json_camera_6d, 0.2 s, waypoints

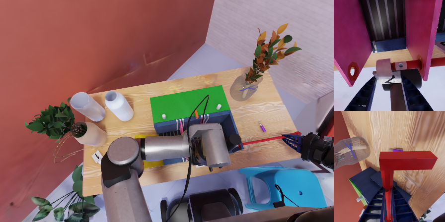R 538 122 729, -38 -28 88, 16 92 36, 12. L 152 228 720, 4 46 89, 100 -7 -1, 46. Camera 895, -5 -37 -93
{"right": {"position": [0.538, 0.122, 0.729], "rotation": [0.913, -0.276, 0.302, 0.159, 0.920, 0.359], "gripper": 0.012}, "left": {"position": [0.152, 0.228, 0.720], "rotation": [-0.060, -0.885, 0.463, 0.997, -0.071, -0.007], "gripper": 0.046}}

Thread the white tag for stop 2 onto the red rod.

{"right": {"position": [0.538, 0.122, 0.729], "rotation": [0.913, -0.275, 0.302, 0.159, 0.920, 0.357], "gripper": 0.000}, "left": {"position": [0.156, 0.227, 0.720], "rotation": [-0.066, -0.884, 0.462, 0.997, -0.076, -0.003], "gripper": 0.001}}
